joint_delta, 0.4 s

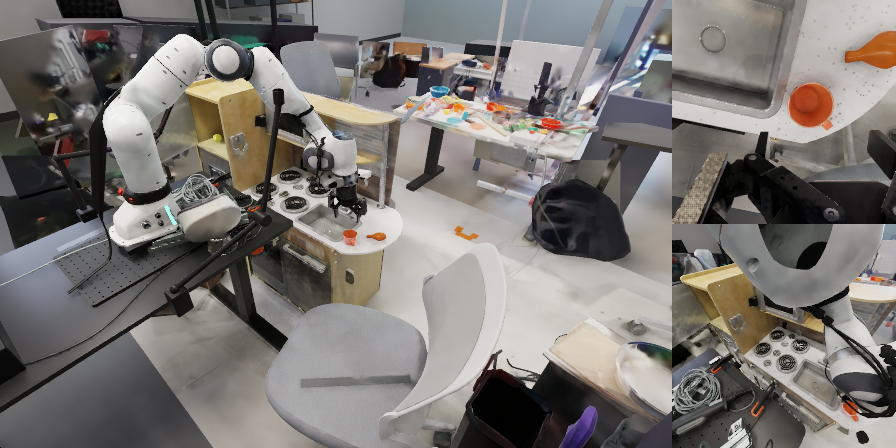R joints -16 52 -21 -103 36 152 103, 522 -384 119, 9 -2 -100, 29 -96 5, 85. Camera -317 -1081 903, 60 54 -60, 67 -74 1

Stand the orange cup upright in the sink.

R499516501517486499514501
